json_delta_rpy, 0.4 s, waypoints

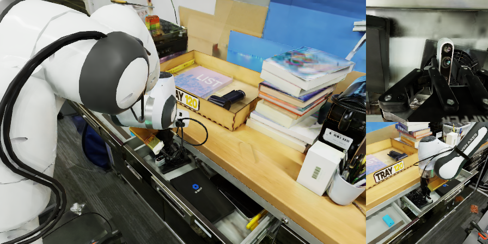R 485 235 -103, 0 1 -100, -1 100 1, 24. Camera 85 -325 573, 53 60 -60, 75 -66 0

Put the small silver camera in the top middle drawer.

{"arm": {"position": {"x": 13.2, "y": 10.5, "z": -13.7}, "rotation": {"roll": -0.5, "pitch": -0.6, "yaw": -0.5}, "grip": 0.57}}
